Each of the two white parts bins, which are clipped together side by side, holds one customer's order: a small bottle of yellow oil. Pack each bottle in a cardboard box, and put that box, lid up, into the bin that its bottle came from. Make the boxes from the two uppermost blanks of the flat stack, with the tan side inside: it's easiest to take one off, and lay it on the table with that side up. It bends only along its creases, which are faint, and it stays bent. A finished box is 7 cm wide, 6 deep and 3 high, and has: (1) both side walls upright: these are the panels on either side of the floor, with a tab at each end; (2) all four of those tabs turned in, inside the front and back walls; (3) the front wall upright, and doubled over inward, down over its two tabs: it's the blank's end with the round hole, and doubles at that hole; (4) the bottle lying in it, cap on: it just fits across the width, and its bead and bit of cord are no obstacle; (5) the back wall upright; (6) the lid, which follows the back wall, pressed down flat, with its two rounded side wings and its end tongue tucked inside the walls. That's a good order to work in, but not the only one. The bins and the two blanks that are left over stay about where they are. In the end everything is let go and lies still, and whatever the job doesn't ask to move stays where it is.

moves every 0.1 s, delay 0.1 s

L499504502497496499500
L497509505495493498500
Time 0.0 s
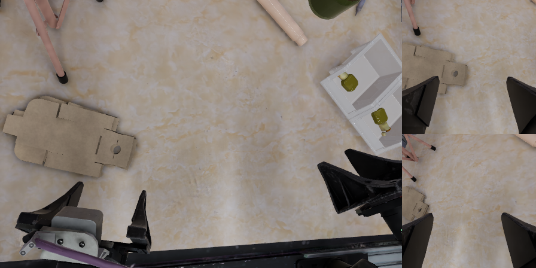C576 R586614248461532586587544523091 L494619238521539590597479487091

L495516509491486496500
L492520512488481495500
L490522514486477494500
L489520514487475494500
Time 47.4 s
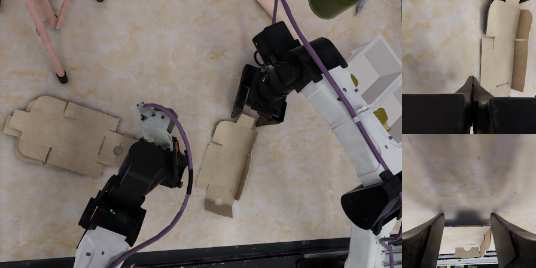C576 R569675271495599487595500468060 L532668248566560545574436478000

R501500501501500499490
R501500500
hold
hold
R502499499500500499488
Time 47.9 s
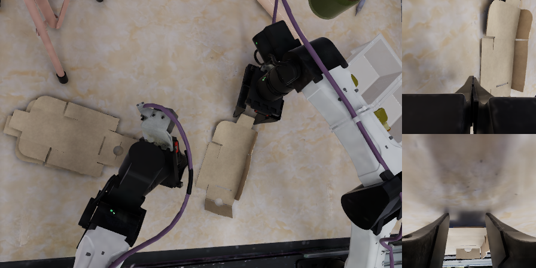C576 R568675271495599488595501468049 L532668248566560545574436478000

R502500499500500499487
R501500499499500499491
R501500498
R500500498
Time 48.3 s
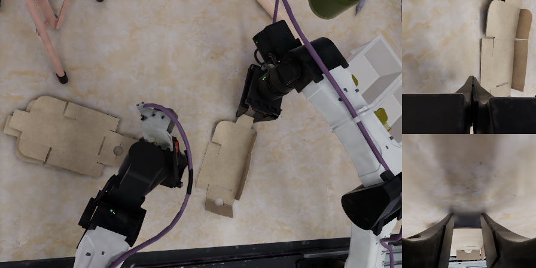C576 R569675272496599489595500468037 L532668248566560545574436478000

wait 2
R500500498499500500488
R500500498499500500488
R500500498499500500491
R500500498499500500492
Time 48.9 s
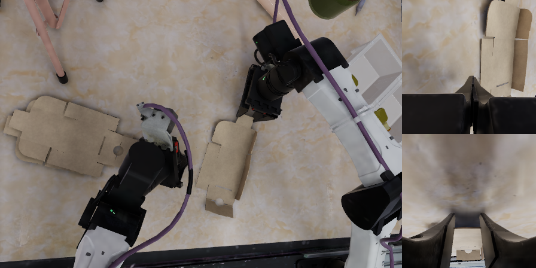C576 R569675272496599489595500468034 L532668248566560545574436478000

R500500498499500500492
R500496498501500499490 L502500501
R500493497502500499490 L503500502
R499484496506500498490 L510503504
R499476495510500496490 L516505506
R499476496510500497490 L516505507
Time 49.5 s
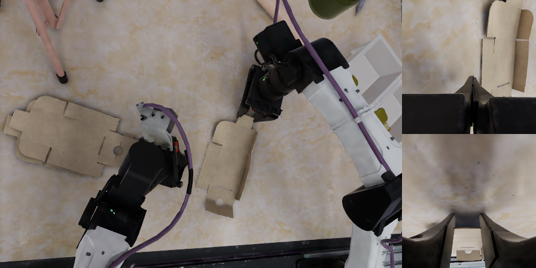C576 R570675272497599489595499468034 L532669248565561545574436478000

R494470499512500498490 L519501509
R491468501513500500490 L520494514504500497500
R491470500512500500490 L521492516504500497500
R492473499510500501490 L518492514504500497500
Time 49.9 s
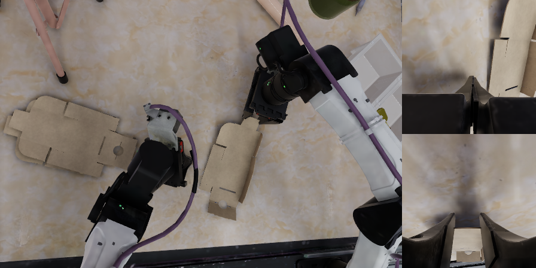C576 R571670271503600497595496468034 L535672247565563543575437479000

R492475500510500501490 L514492512503500497500
R493478499509500501490 L511492510503499497500
R492478499508499501490 L510492510503500497500
R492477499509499501490 L510492509503500497500
